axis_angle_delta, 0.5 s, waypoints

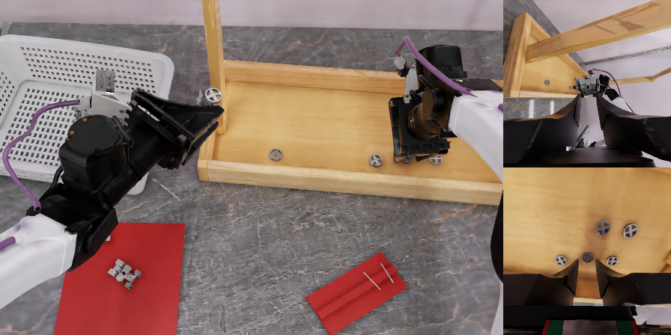R 452 -267 25, 36 2 -93, 10 -99 1, 36. L 389 72 220, 84 -51 -17, 1 -30 96, 31. Camera -23 -3 841, 47 2 -88, 3 -100 0

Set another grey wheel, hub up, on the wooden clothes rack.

right position: 0.8 0.0 1.2; rotation: 0.20 -0.98 0.00 2.3; gripper: 3.6
left position: 1.4 7.3 -0.8; rotation: 0.87 0.17 -0.46 15.1; gripper: 0.0
